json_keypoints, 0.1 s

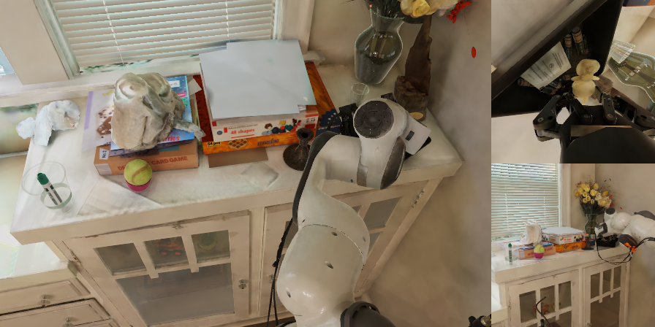R 696 -657 66, 34 -70 -63, 79 -14 59, 57. Camera 236 -7 757, 57 -26 -78, -42 -91 0
{"arm": {"points": [654.8, -573.5, 141.1, 665.4, -652.0, 43.0, 726.5, -662.9, 88.7]}}

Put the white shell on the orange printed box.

{"arm": {"points": [650.3, -566.1, 174.9, 678.1, -647.3, 89.1, 707.3, -652.6, 111.6]}}
